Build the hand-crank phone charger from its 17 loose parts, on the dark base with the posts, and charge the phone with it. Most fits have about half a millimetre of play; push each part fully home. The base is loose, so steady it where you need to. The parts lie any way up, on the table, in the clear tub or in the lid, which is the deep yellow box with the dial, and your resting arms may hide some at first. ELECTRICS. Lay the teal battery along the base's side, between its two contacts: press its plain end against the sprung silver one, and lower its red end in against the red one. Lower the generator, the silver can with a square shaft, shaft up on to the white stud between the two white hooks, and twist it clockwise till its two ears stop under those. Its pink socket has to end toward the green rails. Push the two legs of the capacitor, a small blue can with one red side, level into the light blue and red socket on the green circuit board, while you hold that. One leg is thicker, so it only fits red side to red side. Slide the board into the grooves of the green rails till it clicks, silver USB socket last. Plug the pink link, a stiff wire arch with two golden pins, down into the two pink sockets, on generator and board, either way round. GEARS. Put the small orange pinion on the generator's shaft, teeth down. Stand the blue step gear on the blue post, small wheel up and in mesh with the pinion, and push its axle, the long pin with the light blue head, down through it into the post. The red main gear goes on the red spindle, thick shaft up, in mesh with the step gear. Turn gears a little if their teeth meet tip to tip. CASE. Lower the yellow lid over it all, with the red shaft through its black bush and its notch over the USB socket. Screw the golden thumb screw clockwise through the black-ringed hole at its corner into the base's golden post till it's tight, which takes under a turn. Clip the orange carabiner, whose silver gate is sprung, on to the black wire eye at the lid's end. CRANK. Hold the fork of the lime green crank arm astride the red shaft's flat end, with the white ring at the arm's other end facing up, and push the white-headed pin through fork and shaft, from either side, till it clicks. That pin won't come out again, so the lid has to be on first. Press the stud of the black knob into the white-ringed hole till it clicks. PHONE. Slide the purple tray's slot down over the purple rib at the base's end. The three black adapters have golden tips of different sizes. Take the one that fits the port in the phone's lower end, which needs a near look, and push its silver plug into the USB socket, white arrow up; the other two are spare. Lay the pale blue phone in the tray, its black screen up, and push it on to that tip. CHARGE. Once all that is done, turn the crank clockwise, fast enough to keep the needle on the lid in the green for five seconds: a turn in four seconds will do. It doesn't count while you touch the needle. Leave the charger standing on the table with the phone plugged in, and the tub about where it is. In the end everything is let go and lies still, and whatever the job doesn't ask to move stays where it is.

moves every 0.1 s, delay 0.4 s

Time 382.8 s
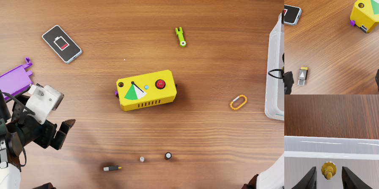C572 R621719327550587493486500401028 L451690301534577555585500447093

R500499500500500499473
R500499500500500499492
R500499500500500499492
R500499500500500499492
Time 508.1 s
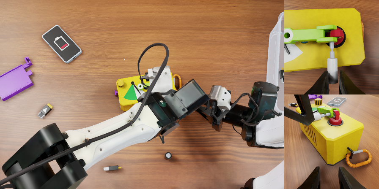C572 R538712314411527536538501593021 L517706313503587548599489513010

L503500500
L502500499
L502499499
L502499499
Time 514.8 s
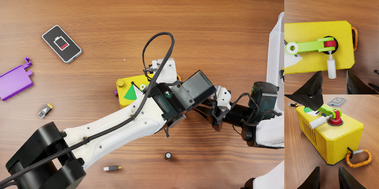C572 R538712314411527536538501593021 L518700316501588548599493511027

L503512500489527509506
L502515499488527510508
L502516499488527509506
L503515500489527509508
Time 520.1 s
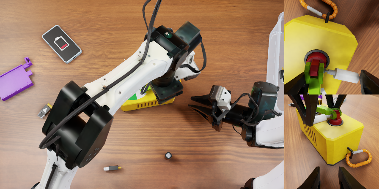C572 R538712314411527536538501593021 L516706320500600497547497412056

L501498505
L501498505
L501498505
L501498505
L501498505
L501498505
L501498505
L501498505
L501498505
L501498505
L501499502501500500507
L500499499500500500500
hold
L500499500500500500514
hold
L499499500500500500493
L499499500500500500486
L500499500500500500494
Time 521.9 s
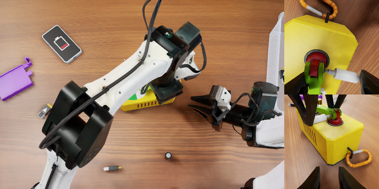C572 R538712314411527536538501593021 L516706320500600497547497412059

hold
hold
hold
L499499501501500501512
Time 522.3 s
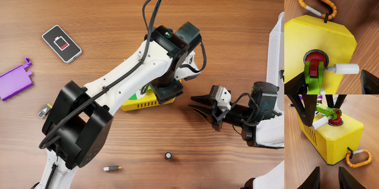C572 R538712314411527536538501593021 L516706319501600497547497412058

L499499501501500500512
L500499501500500500507
hold
hold
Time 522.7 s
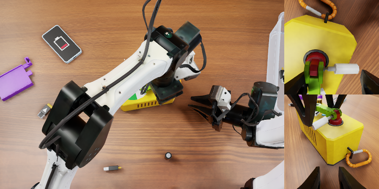C572 R538712314411527536538501593021 L516706319501600497547497412060

hold
L502500500503506501500
L504500500505511502500
L504500501506515502500
L504500500507518502500
L505500498507519503500
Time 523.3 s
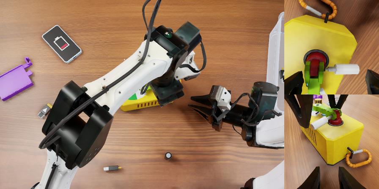C572 R538712314411527536538501593021 L516706319501600497546497411070

L505498498508520503500
L504495499507514501500
L502493498505509500500
L502490499503505499500
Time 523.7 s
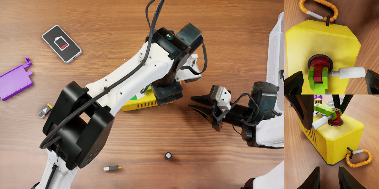C572 R538712314411527536538501593021 L516707321499600502535502406070

L503490499503503499500
L504490499503502498500
L504490498503501498500
L504491498502501498500
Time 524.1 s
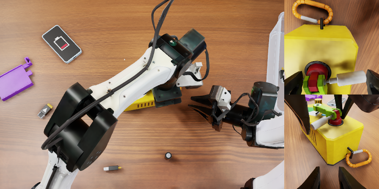C572 R538712314411527536538501593021 L516709321496600506522506403070

L503494499
L501498499
hold
hold
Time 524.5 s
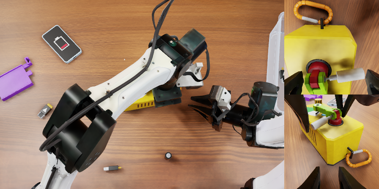C572 R538712314411527536538501593021 L517707321497600507521508403070

L501501500500495500500
L502501500500490500500
L503500500500486500500
L503500501501483500500
L502500502501486500493
L501501503500490500493
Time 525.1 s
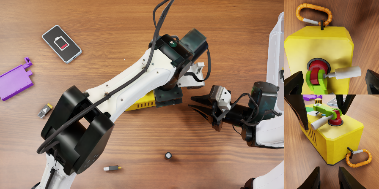C572 R538712314411527536538501593021 L517706321498600508522509403070

L501500503500494501500
L501501503500496501500
L501501503500497501500
L501501503
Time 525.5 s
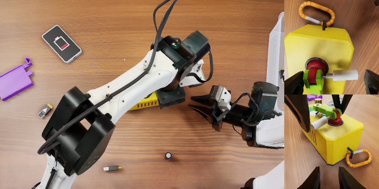C572 R538712314411527536538501593021 L518706320497600509533509406065

L500502503498498500494
L499504502497498500494
L498505501494499500494
L498505502493499499500
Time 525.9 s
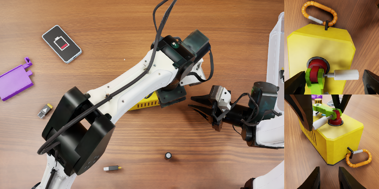C572 R538712314411527536538501593021 L518706321497599510535510407063

L500505503492500497500
L499505502492500496500
L499505503494501497493
L499506503496501498493
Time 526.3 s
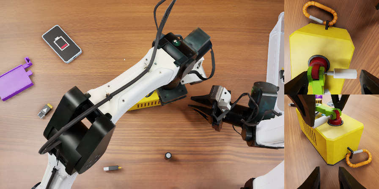C572 R538712314411527536538501593021 L518704321496600508536509407056

L499506502496501499492
L499507502496501500495
L499507502497501500495
L500507501497502499500
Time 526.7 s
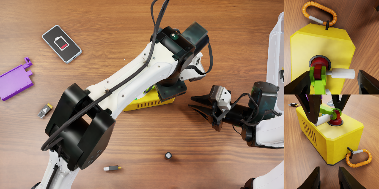C572 R538712314411527536538501593021 L518704321499600503538503407050

L499507500497502500500
L499507499497501500500
L499507499
L499507499
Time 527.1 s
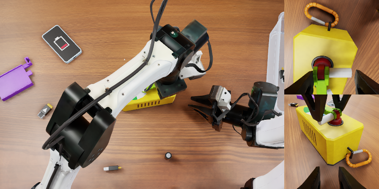C572 R538712314411527536538501593021 L518704322499600503538503407044

L499506499
L499506499
L499506499
L499506499
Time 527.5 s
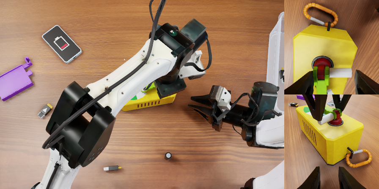C572 R538712314411527536538501593021 L518704322500600502537502407044

L499506499
L499506499
L499503499499500500514
L500499500500500500514
L500497500501500500507
L500495500
L500489501
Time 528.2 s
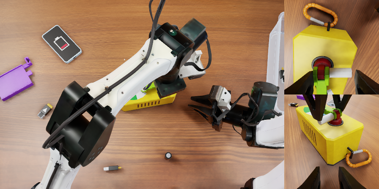C572 R538712314411527536538501593021 L518704322500600501537501407048

L500484501
L501476501
L501471502
L502477503503500498500
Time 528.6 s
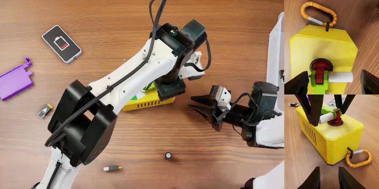C572 R538712314411527536538501593021 L518705322499600500536500407058

L502484503503500498500
L501489501
L501490501
L501490501
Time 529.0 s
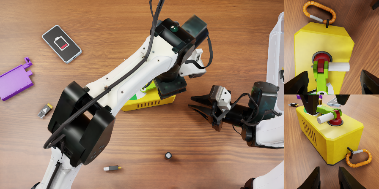C572 R538712314411527536538501593021 L518701322499600500536500407058

L501490501
L501491501
L501492501
L500493500
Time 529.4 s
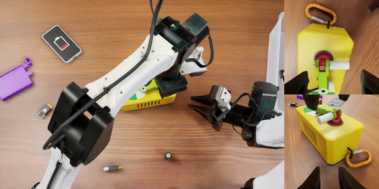C572 R538712314411527536538501593021 L518700322499600500536500407058

L500494500
L499494500
L499494501
L499495500
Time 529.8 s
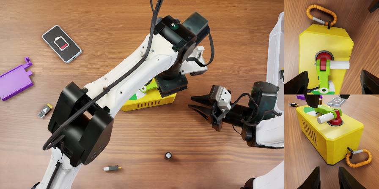C572 R538712314411527536538501593021 L518699322500600500536500407058

L500497500
hold
hold
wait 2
R495499497500497496500 L485497502500496498500
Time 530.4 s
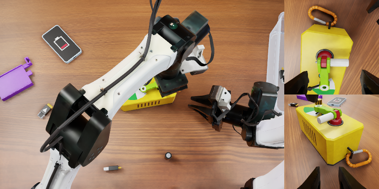C572 R538712314411527536538501593021 L518697322501600501536501407058

R489498494500495491500 L471493504499493496500
R487493498505493486500 L460491505499491494500
R488490497509491484507 L460489506500491491500
R491493492509490483507 L463491501499493490500
R492495489509490484500 L468492498499494490500
R494494487510489485500 L468493496500494490500
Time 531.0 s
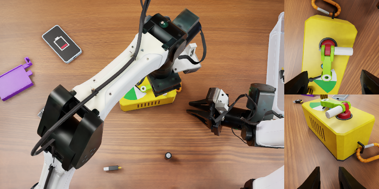C572 R536713310411533531535508593021 L512695323502600502541501409058

R496494484509488485500 L467495493501494489500
R496493483509487486500 L468495492501494489500
R498492482509486486507 L468496490501494489500
R499492479508486487507 L469498488502494489500
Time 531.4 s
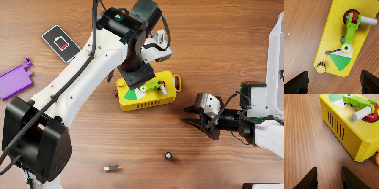C572 R532711303414546520526505597027 L497690325510599505552499415058

R500492480508486488500 L470500486502495489500
R501492479508485488500 L470501483503494489500
R502492477507484489500 L470502482505494488500
R503492478507485490500 L473503481505494489500
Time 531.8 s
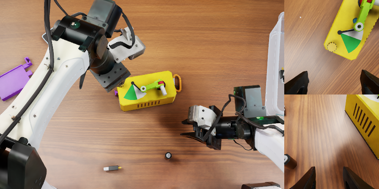C572 R531710293419558508513504599032 L484686323519598511561497421058

R496502487507489493500 L475506479506494489500
R490512493505494496500 L476509477507494489500
R489517494501498498500 L481510479505495490500
R496516489495501497500 L485511480506496491500
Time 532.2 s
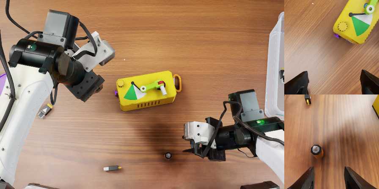C572 R532708282426567496498504600033 L471684318526594521570496428058

R500510492495501497500 L488513482507497491500
R500506495496501498500 L490514481506497492500
R500505496497500499500 L494512486505498493500
R500505496 L497511490505499494500
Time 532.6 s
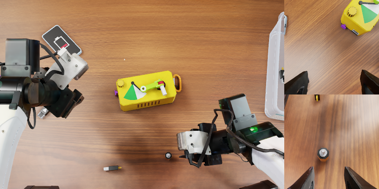C572 R529710280428569495490496599033 L460684311531589533577497437058

R500505496 L498511492505499495500
R500504496 L499510492505500495500
R500503497 L499509493504500495500
L500509495504500496500
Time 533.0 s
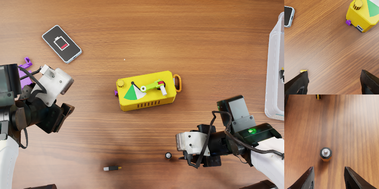C572 R529711280429570495491499600033 L455687306532584543582498443058

L500509496503500496500
L500510495503500496500
L500509496502501496500
L503508498501502496500
